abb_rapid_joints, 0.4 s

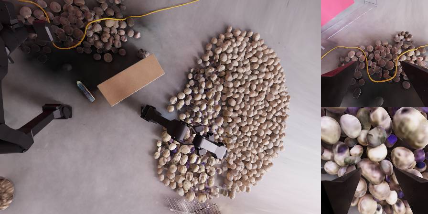R joints -118 108 84 -68 0 -40, -160 -530 78, 2 4 -100, -98 -20 -3, 64. L joints -1 71 74 -45 0 0, 353 225 279, 75 -1 -66, -1 -100 0, 86. Camera 70 -123 861, -4 -23 -97, 1 -97 23
T_ROB_R: MoveAbsJ [-117.9,108.1,84.5,-68.4,0.1,-39.6], vmax, fine, tool0;
T_ROB_R: g_MoveTo 63.9;
T_ROB_L: MoveAbsJ [-0.9,70.8,74.5,-45.1,0.0,-0.2], vmax, fine, tool0;
T_ROB_L: g_MoveTo 86.0;

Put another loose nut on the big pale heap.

T_ROB_R: MoveAbsJ [-111.0,97.9,85.4,-78.4,-0.4,-20.1], vmax, fine, tool0;
T_ROB_R: g_MoveTo 64.6;
